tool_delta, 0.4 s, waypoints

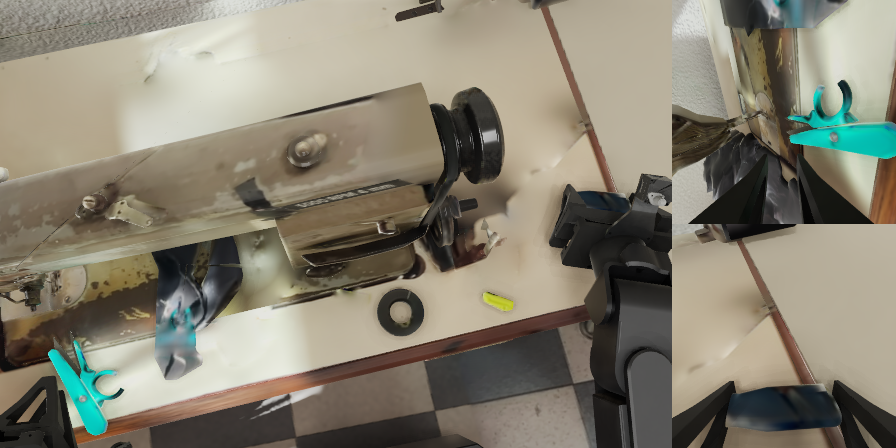R 320 665 206, 13 52 85, 99 0 -15, 74. L -296 620 -19, -11 59 80, 4 81 -59, 22. Camera 677, 0 97 25, 100 0 0

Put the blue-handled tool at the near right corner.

R522497469500500500459 L501500501500500500501
